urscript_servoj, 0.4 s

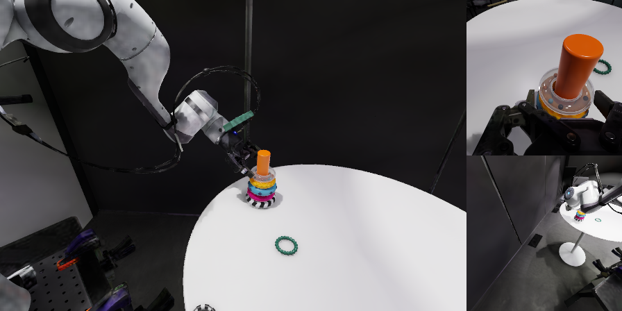R joints 8 45 1 -94 -69 118 -47, 697 -75 117, 20 -80 -56, -97 -24 0, 88. Camera 186 -487 528, 60 64 -48, 72 -69 -1
servoj([0.1460, 0.7836, 0.0126, -1.6430, -1.2024, 2.0648, -0.8216])
rq_move(0)

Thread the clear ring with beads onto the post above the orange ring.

servoj([0.1454, 0.7817, 0.0132, -1.6433, -1.2031, 2.0658, -0.8219])
